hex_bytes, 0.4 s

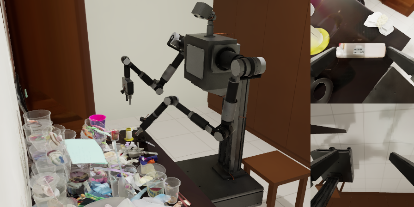R -193 773 2168, 2 100 0, -33 0 94, 82. L -95 845 1808, -58 77 24, 38 0 92, 82. Camera 864, 0 34 94, 100 0 0

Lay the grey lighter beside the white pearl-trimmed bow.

80080080080080080000A8B37F46D7800800800000
